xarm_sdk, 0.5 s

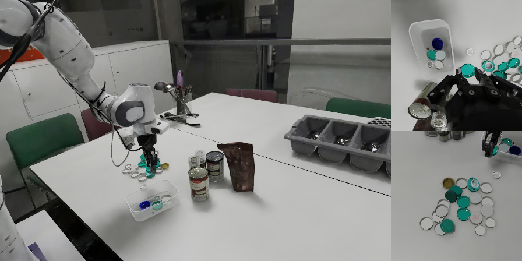R 513 70 95, -3 0 -100, 33 94 -1, 39. Camera 47 -666 633, 64 64 -42, 68 -73 -8
arm.set_servo_cartesian([512.8, 69.9, 95.0, -179.2, -1.7, 160.5])
arm.set_gripper_position(380)

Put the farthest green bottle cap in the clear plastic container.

arm.set_servo_cartesian([417.1, 2.4, 75.8, -179.9, 0.0, 164.2])
arm.set_gripper_position(1)
